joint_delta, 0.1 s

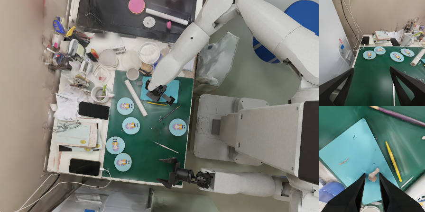R joints -60 -44 93 93 22 7 71, 500 -153 23, -10 1 -99, 51 86 -4, 34. L joints -31 3 2 -127 4 25 0, 452 232 152, 95 -2 -32, -2 -100 1, 89. Camera 483 -13 1214, 0 -6 -100, -99 -11 0

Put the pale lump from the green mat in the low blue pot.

R509501491498510506500499
